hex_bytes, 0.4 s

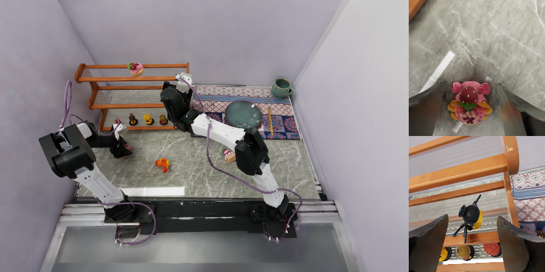R -116 604 591, -4 13 99, 96 29 0, 69. L -373 829 431, 68 64 37, 57 -14 -81, 75. Camera 859, 2 86 52, 100 -2 0

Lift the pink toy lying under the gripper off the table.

8008008008008008003988078018028008008009D2
